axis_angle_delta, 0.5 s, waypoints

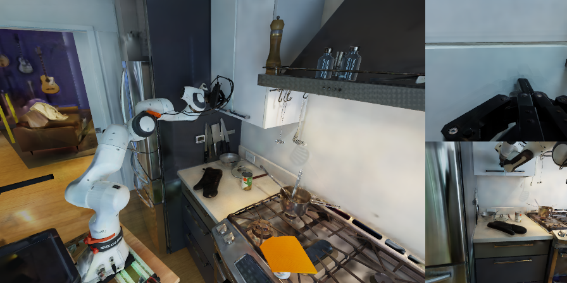R 923 67 604, 93 -27 -24, -23 6 -97, 0. Camera -207 -775 867, 70 60 -38, 65 -76 0

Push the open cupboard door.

position: 1.2 -0.5 0.4; rotation: 0.18 -0.84 -0.51 0.9; gripper: 0.0
